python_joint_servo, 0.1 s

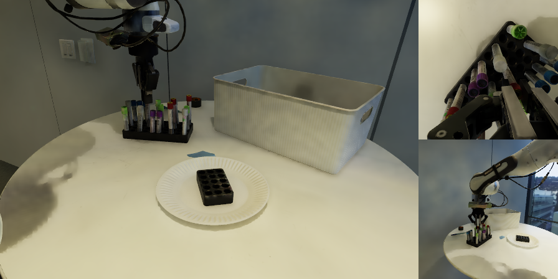R joints 7 4 2 -113 -1 117 44, 565 85 107, 0 0 -100, 58 81 0, 16. Camera -57 -355 346, 83 34 -44, 39 -92 3
arm.servo_j([0.121, 0.063, 0.032, -1.969, -0.022, 2.045, 0.775])
arm.gripper.move(0.016)

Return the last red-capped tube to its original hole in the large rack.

arm.servo_j([0.121, 0.066, 0.032, -1.978, -0.024, 2.056, 0.775])
arm.gripper.move(0.000)
